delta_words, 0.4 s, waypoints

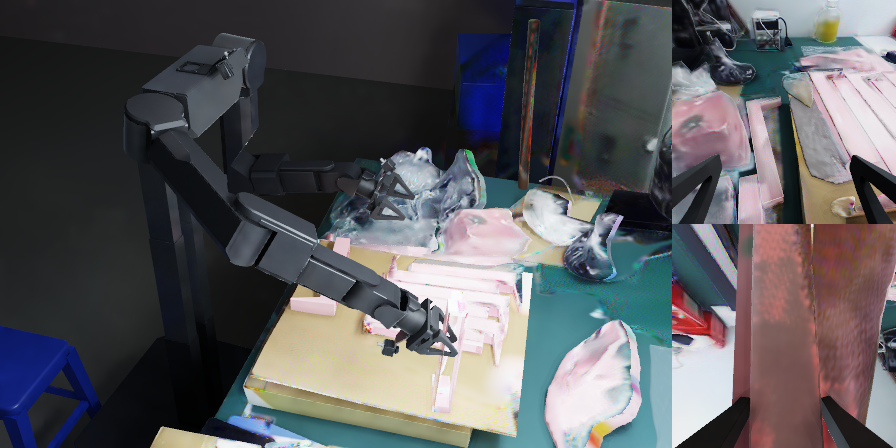R 232 1098 1173, 80 60 -8, 10 0 99, 37. L 184 1138 1746, 89 35 -30, -32 1 -95, 99. Camera 1361, 0 56 83, 100 0 0

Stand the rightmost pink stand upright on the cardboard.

R right 3 up 5 near 5 cw 1 tipright 1 close 37 L right 0
